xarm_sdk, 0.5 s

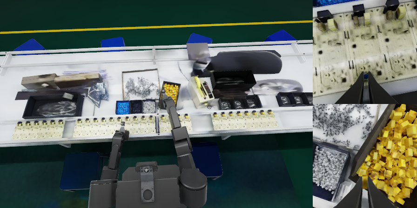R 633 -130 130, 54 18 -82, 27 -96 -3, 8. L 405 185 81, 52 -12 -84, -20 -98 1, 7. Camera 37 -40 1329, 43 -2 -90, -6 -100 0
right.set_servo_cartesian([633.4, -130.0, 129.5, -178.1, -34.8, 14.6])
right.set_gripper_position(65)
left.set_servo_cartesian([404.6, 184.8, 80.9, 179.1, -32.5, -10.8])
left.set_gripper_position(59)

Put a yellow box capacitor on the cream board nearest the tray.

right.set_servo_cartesian([586.9, -69.6, 131.1, -176.3, -39.2, 27.5])
right.set_gripper_position(0)
left.set_servo_cartesian([409.4, 184.1, 88.1, 179.6, -32.1, -11.6])
left.set_gripper_position(187)
